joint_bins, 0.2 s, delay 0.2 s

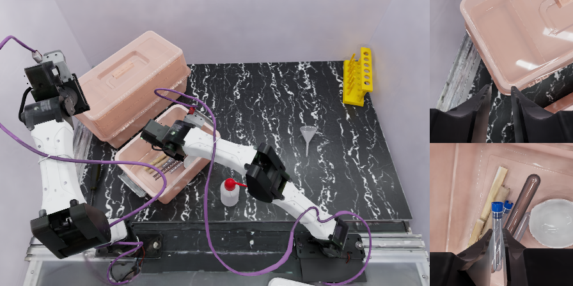R joints 64 144 137 -64 31 91, 302 172 78, 58 1 -81, -43 -84 -32, 10. L joints 20 74 83 -45 1 -1, 336 426 297, 76 27 -59, 35 -94 1, 26. Camera -176 11 941, 50 3 -86, 1 -100 -3

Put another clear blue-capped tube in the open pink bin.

128 128 122 132 128 128 0 128 128 128 128 128 128 72
